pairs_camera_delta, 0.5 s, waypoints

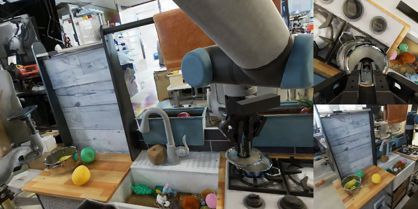R 238 115 531, 19 93 30, -97 23 -11, 15. Camera 428, -19 -93 -30

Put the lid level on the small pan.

position x=+14 y=+2 z=+2 rotation rx=+0.0 ry=+0.0 rz=+0.1 grip=-15
